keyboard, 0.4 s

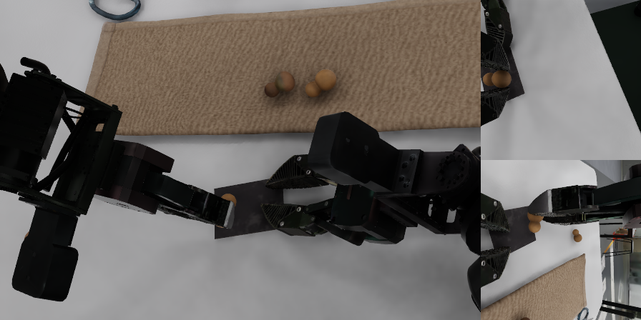R -258 701 290, -87 40 27, 29 0 96, 20. L -311 676 266, 26 97 -1, -89 24 38, 22. Camera 710, -36 84 41, 92 39 0

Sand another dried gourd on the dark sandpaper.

R> x1 L> f1 s1 k6 q14 l7 x22
